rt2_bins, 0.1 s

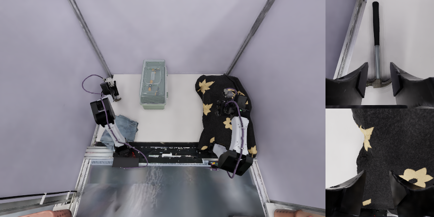R 249 -351 191, 65 8 -76, 8 -100 -3, 49. L 503 482 77, 82 20 -54, 23 -97 0, 43. Camera -177 29 982, 49 2 -87, 1 -100 -2

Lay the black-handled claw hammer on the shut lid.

0 128 128 128 128 128 128 107 128 128 128 128 128 128 124
